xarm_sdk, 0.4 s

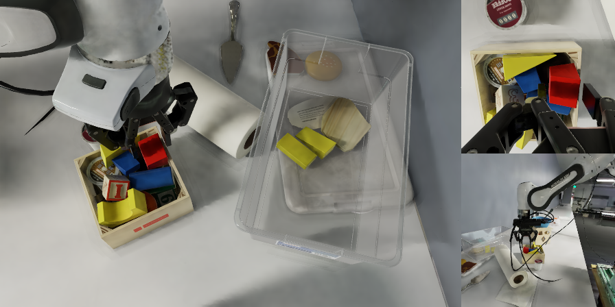R 566 51 94, -7 -2 -100, 93 36 -7, 44. Camera 659 -220 570, 4 46 -89, 100 -8 0
arm.set_servo_cartesian([565.6, 50.8, 94.0, -176.0, -0.5, 110.8])
arm.set_gripper_position(427)

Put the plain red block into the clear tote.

arm.set_servo_cartesian([566.2, 49.9, 74.8, -177.3, -0.2, 110.9])
arm.set_gripper_position(424)
